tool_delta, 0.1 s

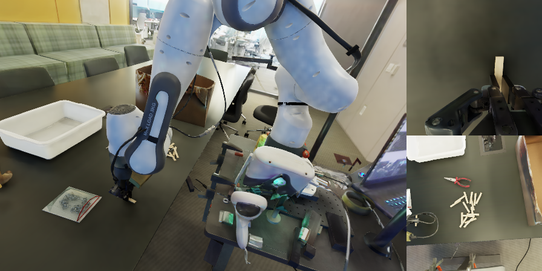R -178 586 492, 0 100 0, -39 0 -92, 9. Camera 599, 8 51 86, 99 -16 0

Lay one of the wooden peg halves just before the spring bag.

R498499499500500500491
